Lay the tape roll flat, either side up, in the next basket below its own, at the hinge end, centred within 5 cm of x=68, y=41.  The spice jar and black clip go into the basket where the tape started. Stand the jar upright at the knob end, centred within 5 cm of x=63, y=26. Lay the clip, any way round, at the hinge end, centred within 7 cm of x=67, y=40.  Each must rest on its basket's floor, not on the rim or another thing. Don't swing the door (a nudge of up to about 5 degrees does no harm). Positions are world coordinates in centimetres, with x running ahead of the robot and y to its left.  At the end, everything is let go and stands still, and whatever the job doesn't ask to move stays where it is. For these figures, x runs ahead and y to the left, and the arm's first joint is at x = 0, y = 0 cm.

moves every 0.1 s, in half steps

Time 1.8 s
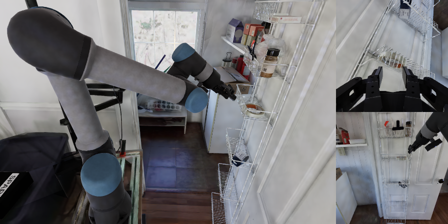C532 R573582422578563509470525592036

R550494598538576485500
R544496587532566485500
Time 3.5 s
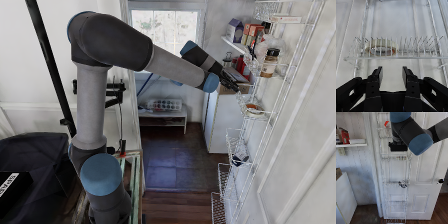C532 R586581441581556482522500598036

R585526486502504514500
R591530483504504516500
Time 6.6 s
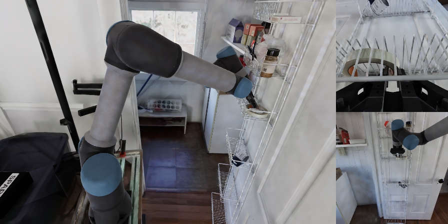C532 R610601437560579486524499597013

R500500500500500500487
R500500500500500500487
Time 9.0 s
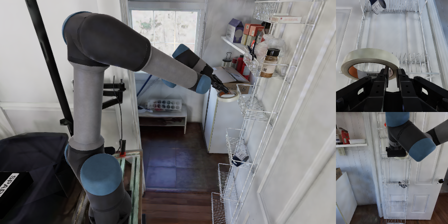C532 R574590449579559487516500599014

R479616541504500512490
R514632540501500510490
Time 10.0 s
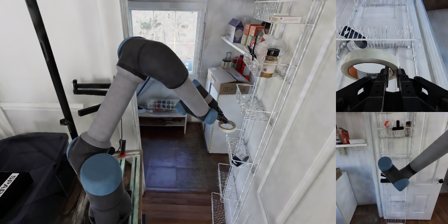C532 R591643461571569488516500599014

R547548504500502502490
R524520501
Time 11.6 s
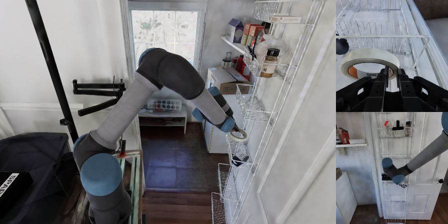C532 R610657461561579495514495599014

R526546500505498507490
R508546501505500503490
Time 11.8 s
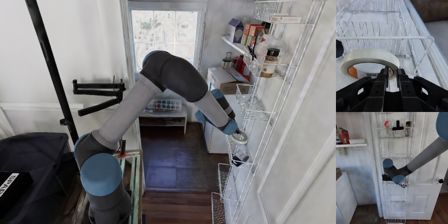C532 R612660462559580497513494599014

R506548503
R503548504503498504490
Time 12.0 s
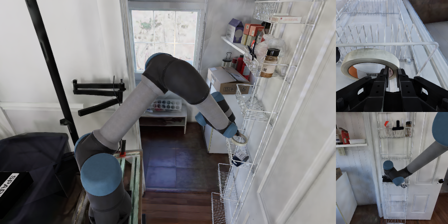C532 R612665462559581498514493599014

R503548504502498502490
R502544502504500501490
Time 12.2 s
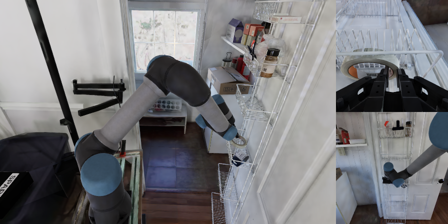C532 R612670462558581499513492599014

R502540502
R502528502
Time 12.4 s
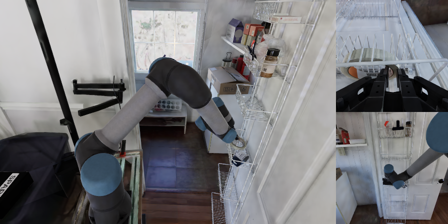C532 R613673462558581499514491599014

R500520502
R500510502
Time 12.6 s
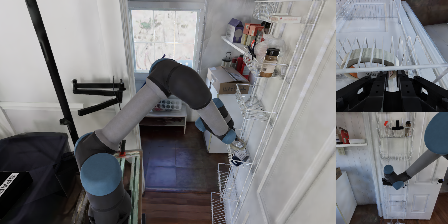C532 R613675462558581499514491599014

R500504500
hold
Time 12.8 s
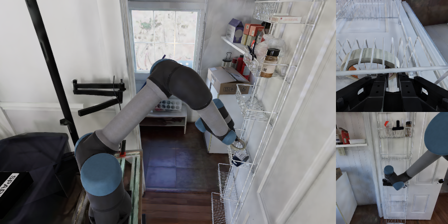C532 R613675462558581499514491599014

hold
hold
R500500502502498502514
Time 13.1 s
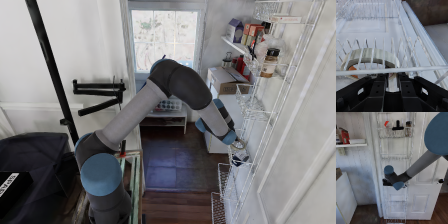C532 R613675462558582499513491599014

R500500502502498502514
R500500500500500500514
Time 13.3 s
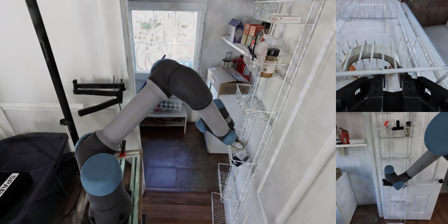C532 R613675462557582500513491599024

R500498500500500500506
hold
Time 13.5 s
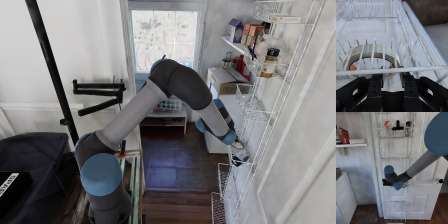C532 R613675462558582500513491599027

hold
hold
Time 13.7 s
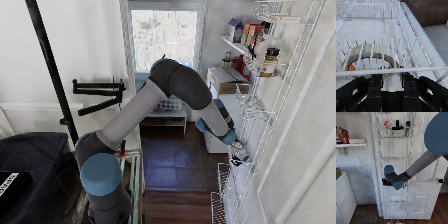C532 R613675462557582500513491599027

hold
R496488499500502500500
R494478499
R488460500498502500500
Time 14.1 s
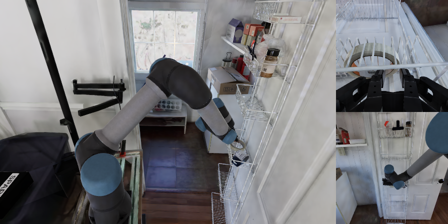C532 R612673462557582500514491599027

R486448500496502501500
R470434500494502499500
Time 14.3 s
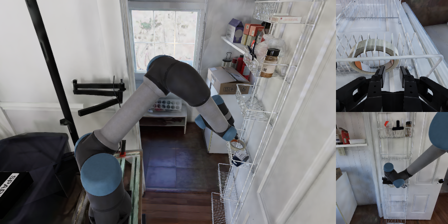C532 R611668462557582498514492599027

R458426502494502499500
R426412502492500497500
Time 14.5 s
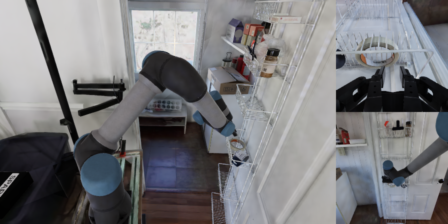C532 R607662462557582496515494599027

R408398503489500495500
R401384498489500493500
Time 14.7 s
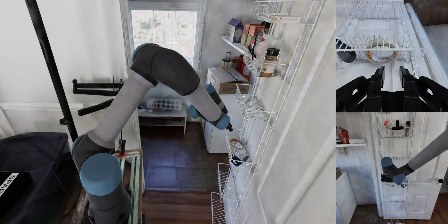C532 R598653462559581493515498599027

R408374495493500493500
R428362488497500492500
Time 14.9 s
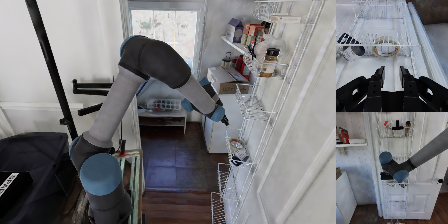C532 R590641461560579491515500599027

R441352482499500492500
R456338476499500492500
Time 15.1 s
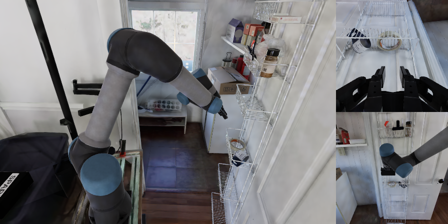C532 R586628459562578491515500599027

R457330470499500492500
R463328469499500492500
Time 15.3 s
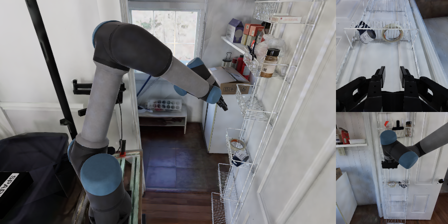C532 R582613456564576491515500599027

R469330468499500494500
R480340472499500494500
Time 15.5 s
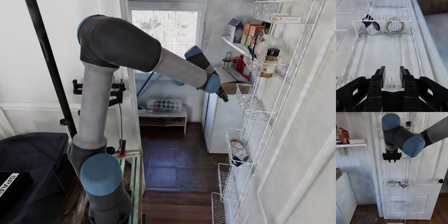C532 R579598453565575490515500599027

R488344475499500494500
R495348477499500492500
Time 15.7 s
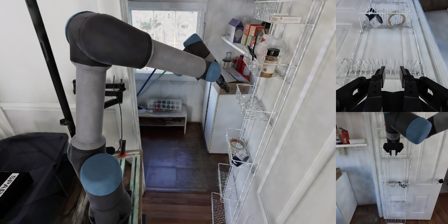C532 R578584451567574490515500599027

R494342475499500492500
R494340475499500492500
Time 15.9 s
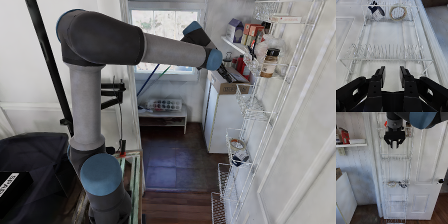C532 R578571449568572490515500599027

R496340474499500494500
R497350478499500494500
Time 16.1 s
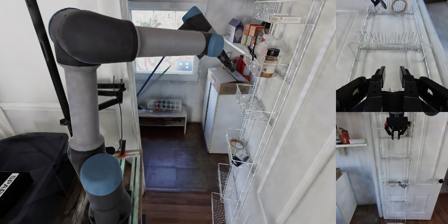C532 R577557447570571490515500599027

R497360478
R498380482499500494500
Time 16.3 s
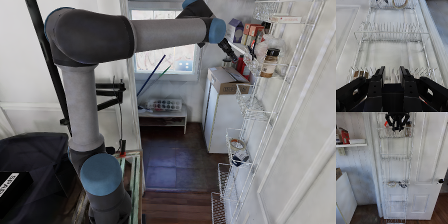C532 R577545445571570489515500599027

R500394484
R498424488
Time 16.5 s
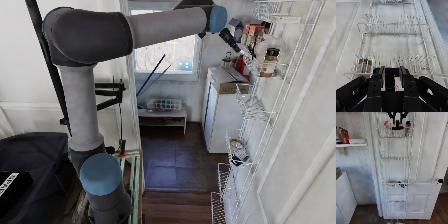C532 R577536444571569489515500599027

R499444492500500498500
R499474496
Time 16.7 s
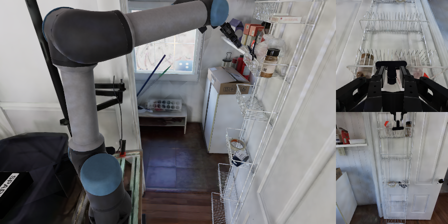C532 R577532444572569489515500599027

R502486498
hold
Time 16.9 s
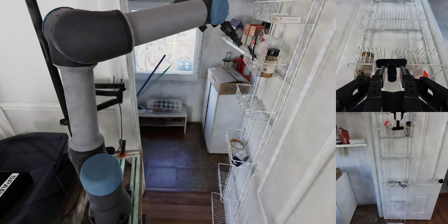C532 R577531444572569489515500599027

hold
R508500497503500504513
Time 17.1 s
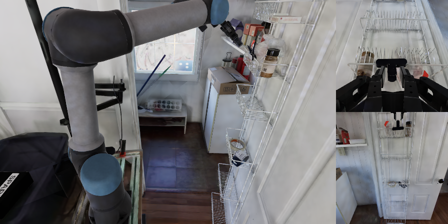C532 R577531443572569489515500599028

R516504496503500508513
R533510493502500516512
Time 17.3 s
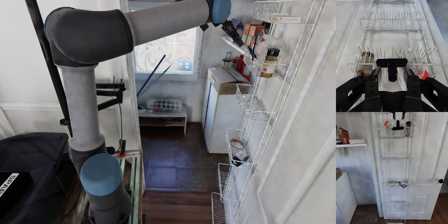C532 R578531443570571490515499599040

R544516494503500522500
R552518493504500526500
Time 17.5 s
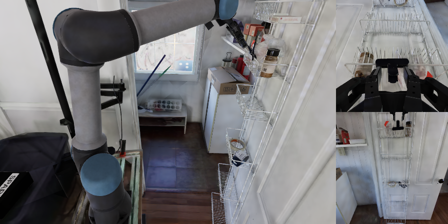C532 R582532442565576491515500599040

R552520495504500528500
R544518496503500522500
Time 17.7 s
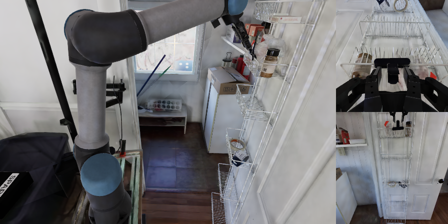C532 R586534442559581492515500599040

R534514497502500516500
R516510498501500508500
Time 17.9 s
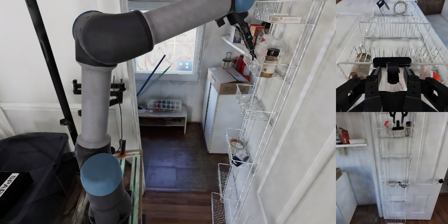C532 R589534441555583492515499599040

R510506501
R504506501
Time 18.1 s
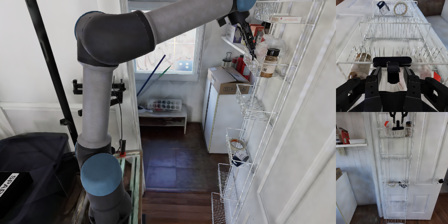C532 R589534441554584492515500599040

R504506501
R502506502
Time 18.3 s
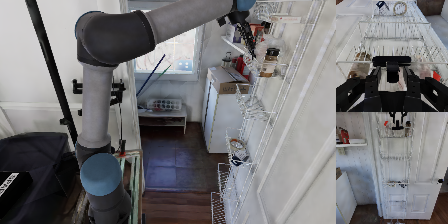C532 R589535441554584492515500599040

R502506502
R502504502
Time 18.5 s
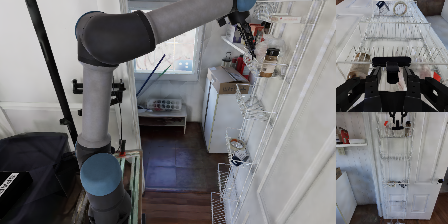C532 R590535441554584492515500599040

hold
hold
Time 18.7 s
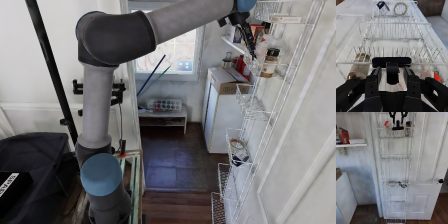C532 R590535441554584492515500599040

hold
hold
R500500500500500500460
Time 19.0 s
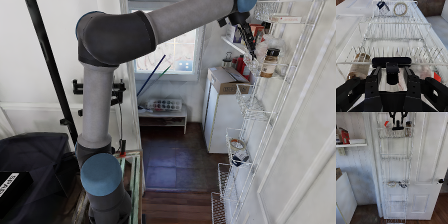C532 R590535441554584492515500599039

R500500500500500500460
R500500500500500500461
